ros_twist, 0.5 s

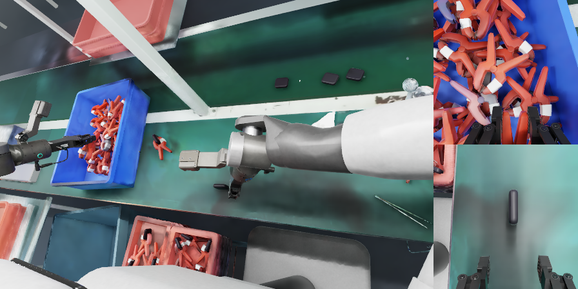R 289 90 75, -3 50 -87, 100 6 0, 45. L 392 597 162, 56 -10 -82, -17 -99 0, 24. Camera 154 -202 710, 31 47 -83, 16 -88 -44

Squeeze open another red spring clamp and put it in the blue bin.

right_twist: {linear: {x: 0.000, y: 0.025, z: -0.015}, angular: {x: 0.00, y: 0.00, z: 0.00}}
right_gripper: {position: 0.045}
left_twist: {linear: {x: 0.001, y: -0.002, z: -0.029}, angular: {x: 0.00, y: 0.00, z: -0.01}}
left_gripper: {position: 0.000}
